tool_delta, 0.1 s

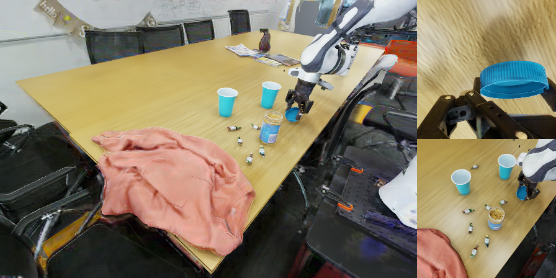R 420 491 863, -11 99 -7, 32 -3 -95, 71. Camera 533, 3 60 80, 100 -5 0

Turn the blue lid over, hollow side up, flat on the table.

R501491498504471498459
